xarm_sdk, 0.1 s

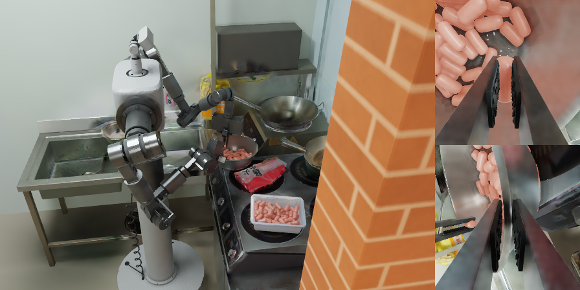R 375 94 102, 51 61 -61, -39 -47 -79, 8. L 410 223 101, -6 -1 -100, -90 44 5, 8. Camera 116 -1552 1328, 11 82 -56, 99 -14 0
right.set_servo_cartesian([374.9, 93.7, 102.3, -127.9, 0.1, -39.9])
right.set_gripper_position(72)
left.set_servo_cartesian([409.8, 223.4, 100.6, 177.1, -1.9, -116.1])
left.set_gripper_position(75)

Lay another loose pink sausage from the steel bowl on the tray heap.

right.set_gripper_position(32)
left.set_servo_cartesian([412.4, 221.0, 126.1, 177.8, -1.1, -100.3])
left.set_gripper_position(58)
